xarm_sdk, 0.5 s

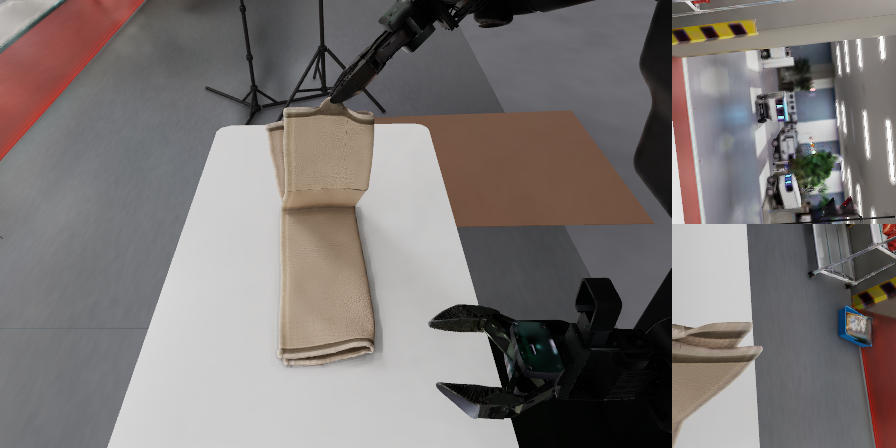R 505 -76 363, 71 26 -65, 12 -96 -26, 9. L 401 250 174, 100 -5 3, -5 -100 -9, 95. Camera 497 613 707, 1 -75 -66, -100 -1 -1
right.set_servo_cartesian([504.6, -75.7, 363.4, -158.5, -45.5, -8.7])
right.set_gripper_position(78)
left.set_servo_cartesian([400.6, 249.5, 173.9, -72.2, -84.8, -110.7])
left.set_gripper_position(850)

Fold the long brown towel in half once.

right.set_servo_cartesian([491.3, 35.0, 249.9, -150.9, -42.2, -11.0])
right.set_gripper_position(0)
